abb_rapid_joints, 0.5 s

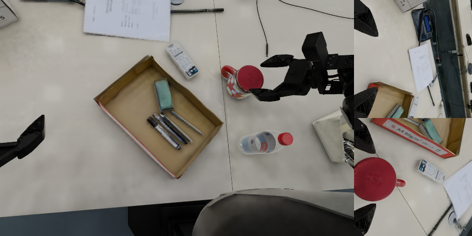R joints -6 -36 20 -131 7 68 55, 396 -134 110, 30 51 -81, 86 -50 0, 92. L joints 32 8 61 -139 2 45 -76, 271 454 226, 77 -29 -56, -36 -93 -1, 92. Camera 152 202 706, 19 -15 -97, -3 -99 15
T_ROB_R: MoveAbsJ [-5.5,-36.1,20.1,-130.9,7.3,67.5,55.3], vmax, fine, tool0;
T_ROB_R: g_MoveTo 92.0;
T_ROB_L: MoveAbsJ [31.7,8.0,61.4,-139.3,1.6,44.7,-76.2], vmax, fine, tool0;
T_ROB_L: g_MoveTo 92.4;

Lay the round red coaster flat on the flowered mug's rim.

T_ROB_R: MoveAbsJ [0.4,-40.7,8.0,-141.5,10.1,72.1,67.0], vmax, fine, tool0;
T_ROB_R: g_MoveTo 92.4;
